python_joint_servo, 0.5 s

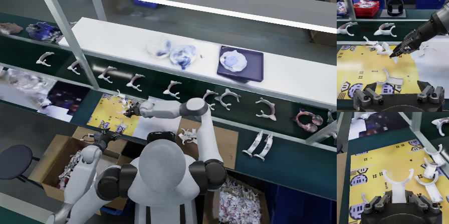R joints -156 -90 95 69 106 -17 6, 573 272 73, 37 63 -69, 83 -56 -7, 28. L joints 105 -44 -56 -128 -48 35 4, 413 315 119, 78 -25 -58, -29 -96 2, 90. Camera -168 -9 1271, 52 -3 -85, -5 -100 0
right.servo_j([-2.721, -1.564, 1.657, 1.196, 1.850, -0.302, 0.104])
right.gripper.move(0.028)
left.servo_j([1.826, -0.769, -0.981, -2.235, -0.840, 0.617, 0.067])
left.gripper.move(0.090)

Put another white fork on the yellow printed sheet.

right.servo_j([-2.775, -1.598, 1.667, 1.119, 1.805, -0.303, 0.079])
right.gripper.move(0.018)
